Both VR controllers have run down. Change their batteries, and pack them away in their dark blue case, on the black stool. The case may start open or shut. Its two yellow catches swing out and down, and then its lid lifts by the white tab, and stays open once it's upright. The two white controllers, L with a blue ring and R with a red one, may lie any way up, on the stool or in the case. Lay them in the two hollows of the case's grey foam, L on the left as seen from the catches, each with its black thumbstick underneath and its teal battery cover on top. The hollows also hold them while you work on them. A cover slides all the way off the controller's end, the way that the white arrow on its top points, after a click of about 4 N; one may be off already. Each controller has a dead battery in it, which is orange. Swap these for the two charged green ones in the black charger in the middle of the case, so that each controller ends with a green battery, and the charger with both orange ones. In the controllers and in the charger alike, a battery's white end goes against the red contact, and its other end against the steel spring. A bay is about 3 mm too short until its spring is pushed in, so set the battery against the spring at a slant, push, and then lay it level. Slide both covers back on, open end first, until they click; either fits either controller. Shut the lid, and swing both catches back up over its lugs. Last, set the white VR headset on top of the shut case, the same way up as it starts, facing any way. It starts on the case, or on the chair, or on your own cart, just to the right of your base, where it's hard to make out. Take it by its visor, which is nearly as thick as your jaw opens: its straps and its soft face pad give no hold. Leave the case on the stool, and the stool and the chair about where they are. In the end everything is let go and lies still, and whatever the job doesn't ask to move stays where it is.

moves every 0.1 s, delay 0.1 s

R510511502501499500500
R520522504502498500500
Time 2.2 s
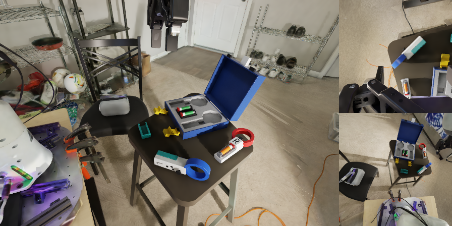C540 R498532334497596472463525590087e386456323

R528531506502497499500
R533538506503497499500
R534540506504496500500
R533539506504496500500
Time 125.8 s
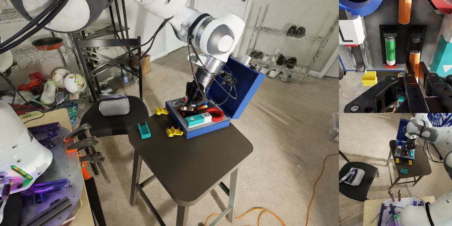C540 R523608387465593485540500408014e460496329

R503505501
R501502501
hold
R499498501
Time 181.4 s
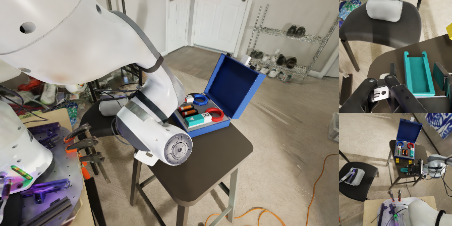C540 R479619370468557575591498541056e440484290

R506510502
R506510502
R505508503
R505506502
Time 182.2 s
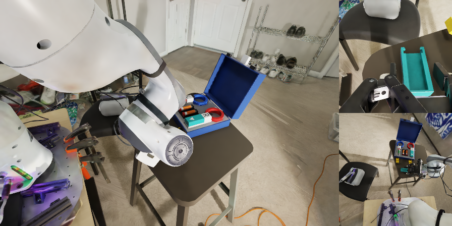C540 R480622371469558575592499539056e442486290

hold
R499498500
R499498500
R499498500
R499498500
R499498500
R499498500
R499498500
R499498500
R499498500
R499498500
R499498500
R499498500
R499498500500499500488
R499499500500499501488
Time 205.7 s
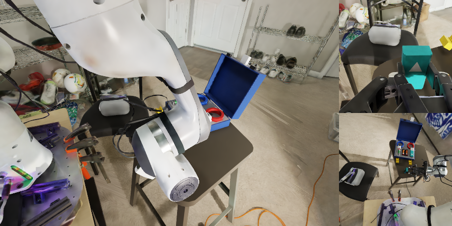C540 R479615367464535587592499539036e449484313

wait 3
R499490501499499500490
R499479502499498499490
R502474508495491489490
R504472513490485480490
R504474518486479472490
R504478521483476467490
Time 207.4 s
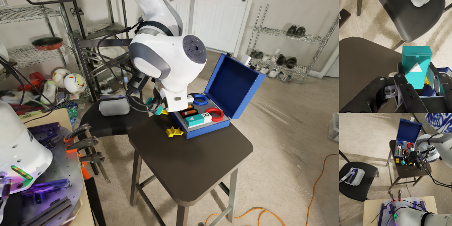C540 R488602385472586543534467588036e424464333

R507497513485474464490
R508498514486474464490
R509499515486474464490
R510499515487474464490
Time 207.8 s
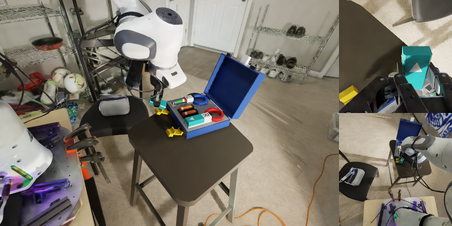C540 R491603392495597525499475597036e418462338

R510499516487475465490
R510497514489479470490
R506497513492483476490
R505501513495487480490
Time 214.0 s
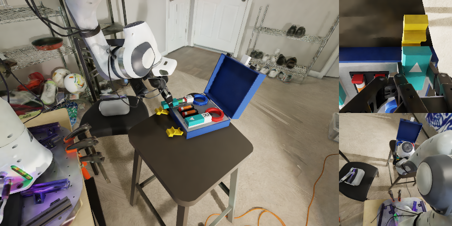C540 R504612402533594513461501592036e426469352

R522501509
R522501509
R517501507
R515501506
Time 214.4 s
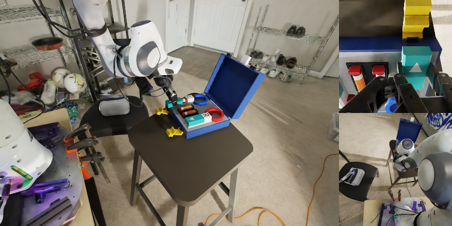C540 R509612404533594513461501592036e429471352

R513501505
R513501505
R513501505
R511501504
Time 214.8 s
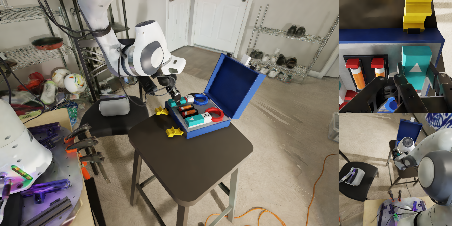C540 R512612406533594513461501592036e431472352

R511501504
R513501504
R513501504
R511501503
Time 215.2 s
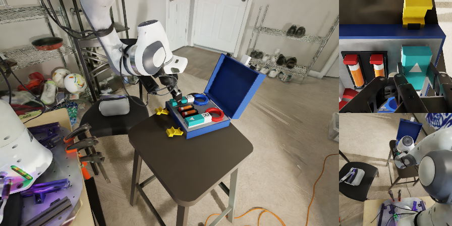C540 R514612406533594513461501592036e432472352

R508501502
R506501501
R506501501
R506501501
R506501501
R506501501
R506501501
R503500501
R500500500
R500500500500500500520
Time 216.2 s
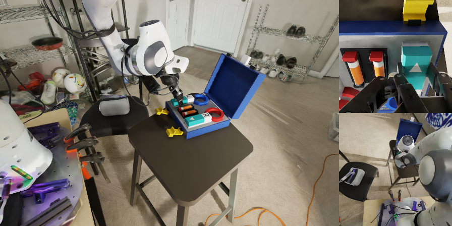C540 R514612407533594513461501592036e432473352

R500500500500500500520
R500500500500500500520
R501499501500500500514
R502496501501500499505
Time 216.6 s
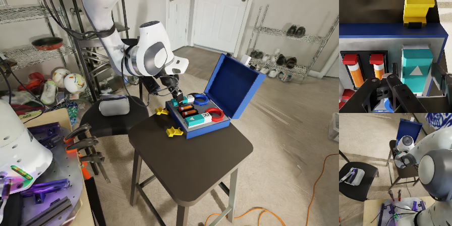C540 R514614406532594512461501592056e433473352

R502495502
R502495502
R501496501
R500497501
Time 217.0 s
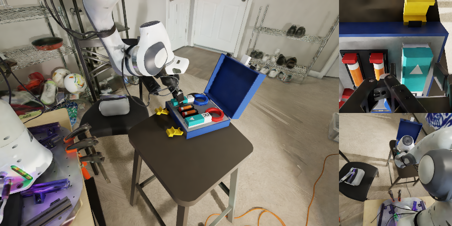C540 R515613407532594513461501592056e433473352

R499497500
R499497500
R499497500
R497484498
R494470497
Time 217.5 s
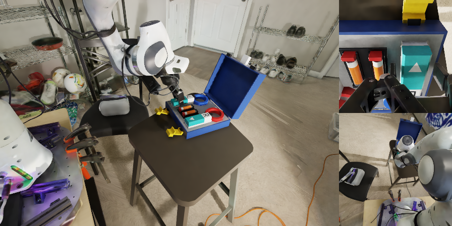C540 R515612407533593513461501592056e431472351

R497457495
R498449493
R511442489499500499500
R523438488499500498500
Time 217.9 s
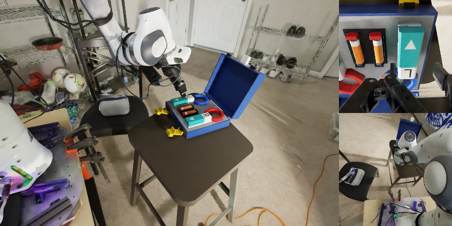C540 R518598408535592515461499592056e427468347

R532436488499500497500
R539435490499500497500
R544437494500500497500
R547439497500500496500
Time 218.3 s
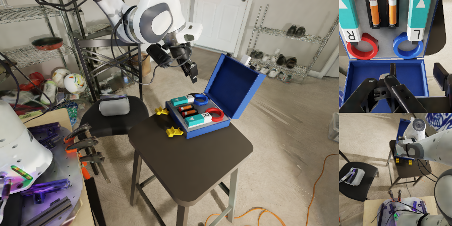C540 R529578405540590517461500592056e421463341

R551443500501500495500
R555446503502500495500
R560453506502500494500
R565459509503500493500
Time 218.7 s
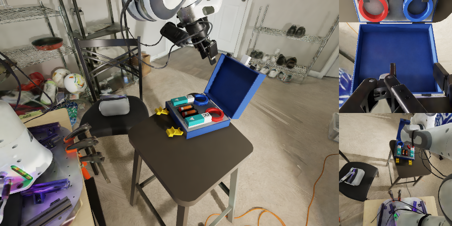C540 R544558405548586519461501592056e421463340

R564474512503500495500
R561488513502500496500
R547499510
R543509511
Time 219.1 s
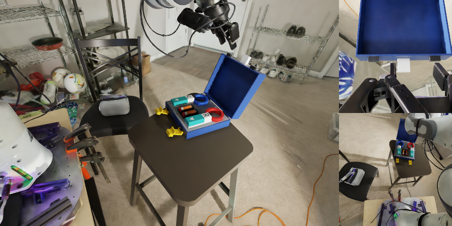C540 R560549409554581522461501592056e427466341

R539514511
R536515510
R532516509
R528516508
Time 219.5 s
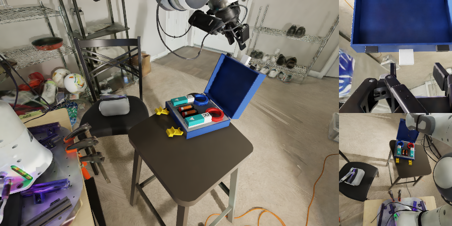C540 R568551411554581523461500592056e434471343

R525515506
R522514505
R517511502
R515512501
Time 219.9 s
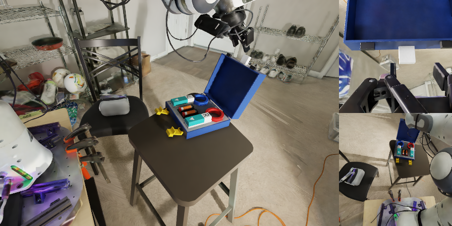C540 R572553414554581524460499592056e438475344

R513513499
R513514499
R512515499
R512514498
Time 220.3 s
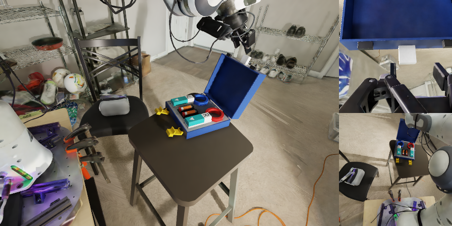C540 R574555415554581524460499592056e440477345

R510511498
R509509497
R508507497
R507507496
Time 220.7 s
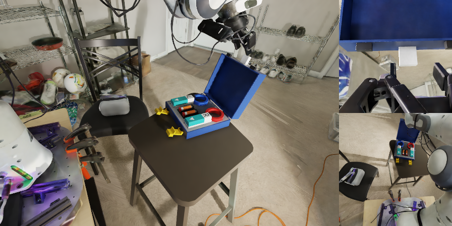C540 R575556415554581524460499592056e442478346

R506507496
R505507497
R504505498
R502503500
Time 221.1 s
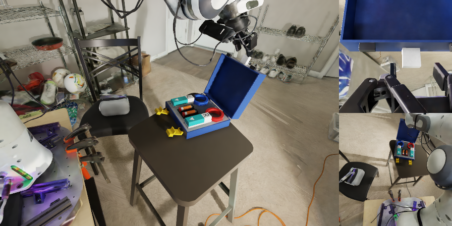C540 R576558414553582522460502591056e443479346

R501500500
hold
hold
hold
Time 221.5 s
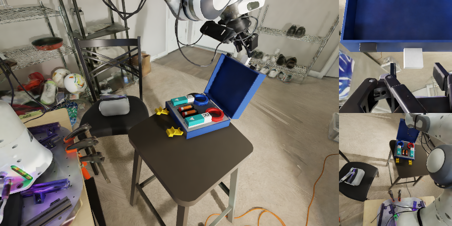C540 R577558414553582521461502592056e443479346

R498500500
R498500500
R498500500
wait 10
R502505501
R506511502
R509515504
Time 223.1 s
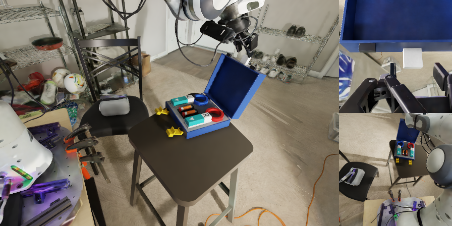C540 R577558414553582521461502592056e444480346

R513519505
R515516506
R517512507
R517508507502500497500
